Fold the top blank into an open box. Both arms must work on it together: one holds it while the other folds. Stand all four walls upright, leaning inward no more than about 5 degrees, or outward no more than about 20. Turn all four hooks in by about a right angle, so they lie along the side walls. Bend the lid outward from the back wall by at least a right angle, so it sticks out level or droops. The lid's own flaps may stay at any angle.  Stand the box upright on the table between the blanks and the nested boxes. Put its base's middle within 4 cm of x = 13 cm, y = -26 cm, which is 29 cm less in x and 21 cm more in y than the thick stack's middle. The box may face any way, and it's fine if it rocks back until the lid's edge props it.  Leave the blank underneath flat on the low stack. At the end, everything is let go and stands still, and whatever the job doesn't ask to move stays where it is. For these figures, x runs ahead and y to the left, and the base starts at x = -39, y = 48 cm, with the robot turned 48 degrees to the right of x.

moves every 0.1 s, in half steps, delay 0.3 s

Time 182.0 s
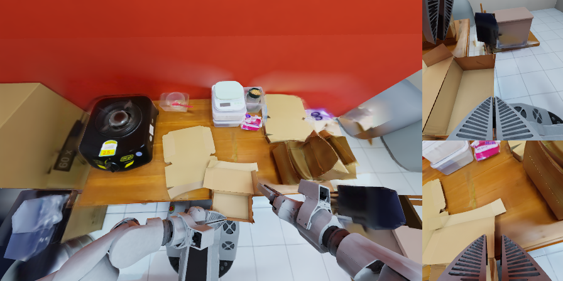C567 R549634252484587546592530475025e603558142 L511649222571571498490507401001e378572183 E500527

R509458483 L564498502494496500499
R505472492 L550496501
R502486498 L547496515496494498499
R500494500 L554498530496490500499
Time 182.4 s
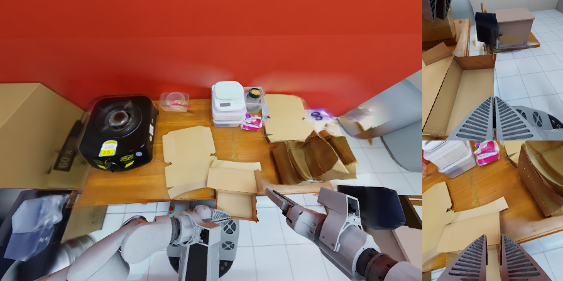C567 R551624247484587546592530475025e604555137 L517649223570571497491505400001e383573185 E500527

R500496500 L556496528496492500499
R500494502 L554492534498492498499
R500494502 L553494546498490498499
L545494541498490500499
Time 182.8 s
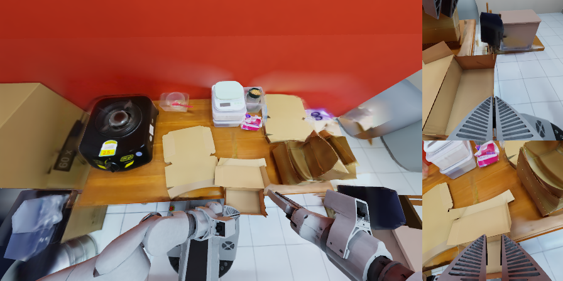C567 R552622246484587546592530475025e604554136 L527650227570571499496502400001e393575190 E500527

L543492545500490500499
L544492555500490498499e555502512
L538492552500492498499
L535494548500494498499
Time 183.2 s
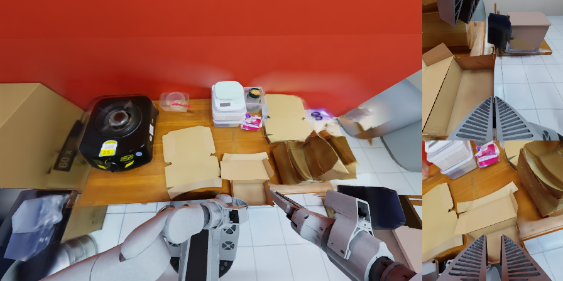C567 R552621246484587546592530475025e604554136 L536650235570571503503501400001e403576193 E500527

L536492558500494500499
L532490552500494500499
L527492546502496498499
L521496543
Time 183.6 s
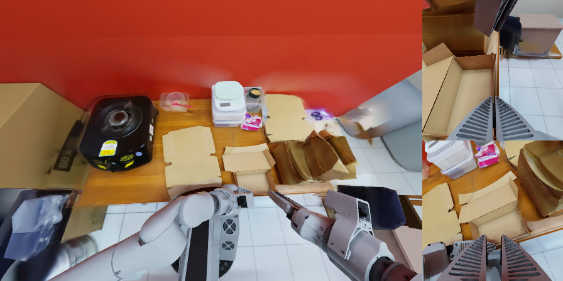C567 R552621246484587547592530476025e604554136 L543650246570571507509501400001e412575195 E500527

Re500488498 L517498539502498500499
Re500488498 L514496527
R501480514 L511496521
R500498504 L509496519504500500499
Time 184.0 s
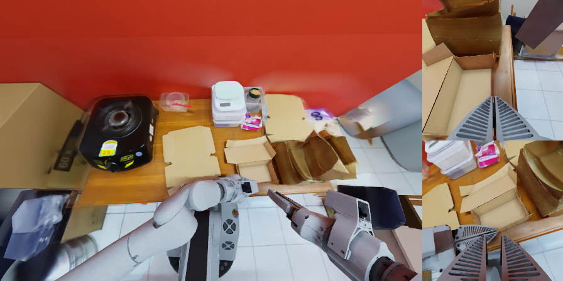C567 R552622245484588545592530475025e604554136 L547650256570571510513501401001e421572197 E500527

R502514494 L511494519
R500508496 L509496515
L505498514
L505496508
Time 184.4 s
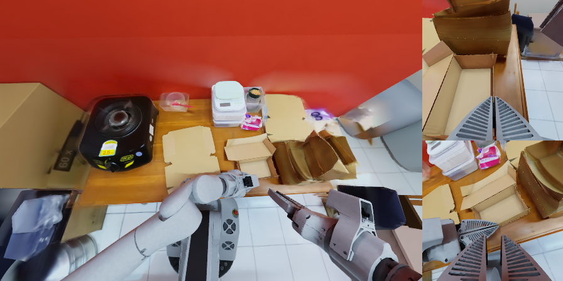C567 R552620246484587547592530476025e604553136 L548651260569571512514503401001e425570198 E500527

L505496508
L505498510502502500499
L503498510
L502496506
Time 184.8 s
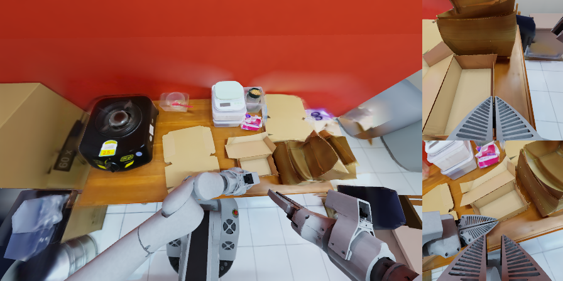C567 R552621246484587547592530476025e604553136 L549651263569571512514503401001e428568198 E500527

L502494502
L504496500
L504496498
L502496498e496506498
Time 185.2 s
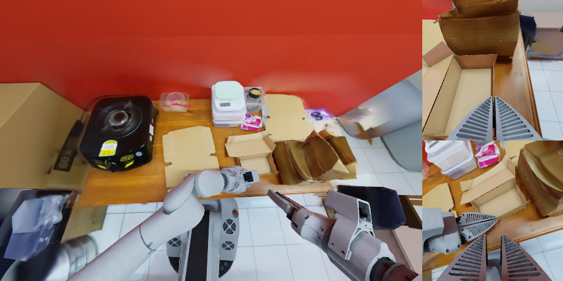C567 R552621246484587547592530476025e604553136 L549651265569571513514504401001e429568198 E500527

L502496498
L504498496
hold
hold
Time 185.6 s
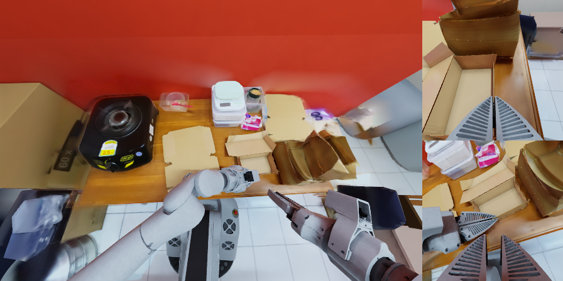C567 R552621246484587547592530476025e604553136 L549651265569571513513505401001e429568198 E500527

hold
hold
hold
hold
L498500502502500500523
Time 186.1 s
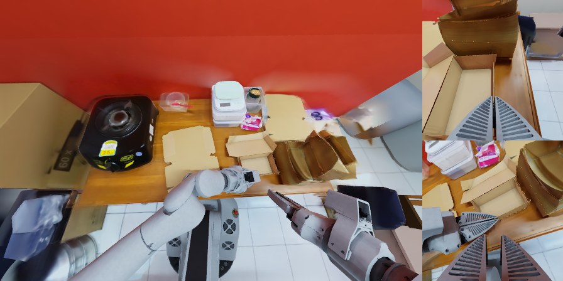C567 R552621246484587547592530476025e604553136 L550651264570571512513505401001e429568198 E500527

L498500500502500500523
L498500502500498500517
L496500506
hold
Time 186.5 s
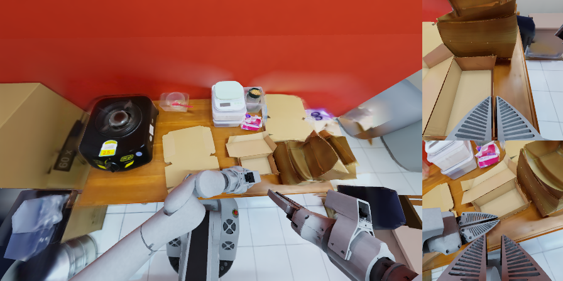C567 R552621246484587547592530476025e604553136 L550651264570571512512505401013e429568198 E500527

hold
hold
L480478495
L459458491
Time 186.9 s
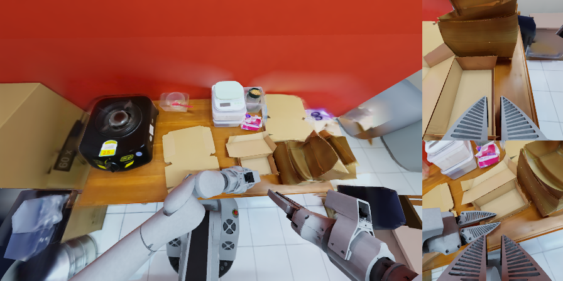C567 R552621246484587547592530476025e604553136 L549651264570571513513505401022e428568198 E500527

L437442490
L425436489
L427426481
L432422473
L459452481
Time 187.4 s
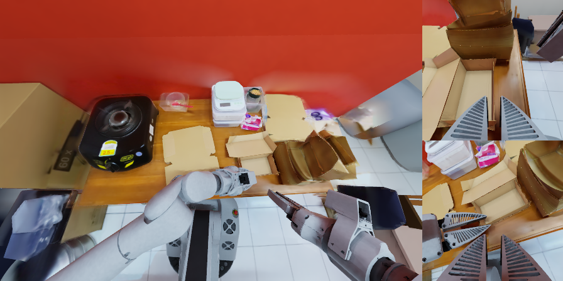C567 R552621246484587547592530476025e604553136 L542641262570570513513505401022e418568198 E500527

L481486493
L498500496
L502500496
L502500494
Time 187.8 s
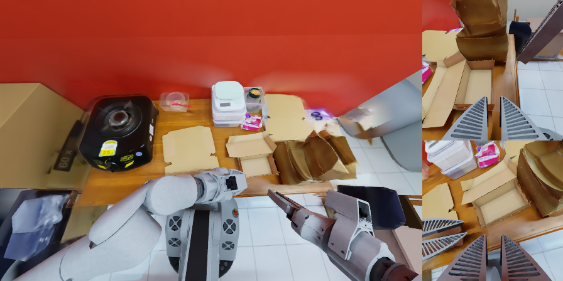C567 R552621246484587547592530476025e604553136 L531630259570571514514505401022e406566197 E500527

L500500494
hold
hold
hold
hold
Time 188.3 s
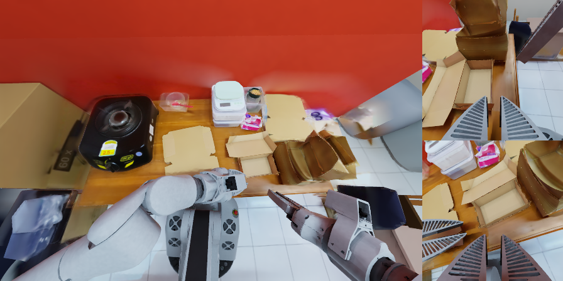C567 R552621246484587547592530476025e604553136 L531630259570571513514505401022e405566197 E500527

hold
hold
hold
hold
